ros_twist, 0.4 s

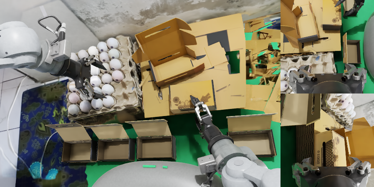R 394 -101 209, 74 48 -48, 51 6 86, 96. L 428 159 359, 7 -27 -96, -99 -14 -3, 96. Camera 161 -203 1006, 32 33 -89, 10 -94 -32

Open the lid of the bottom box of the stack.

right_twist: {linear: {x: 0.003, y: 0.005, z: -0.001}, angular: {x: 0.00, y: 0.00, z: 0.00}}
right_gripper: {position: 0.097}
left_twist: {linear: {x: 0.000, y: 0.010, z: 0.004}, angular: {x: 0.00, y: 0.00, z: 0.00}}
left_gripper: {position: 0.097}
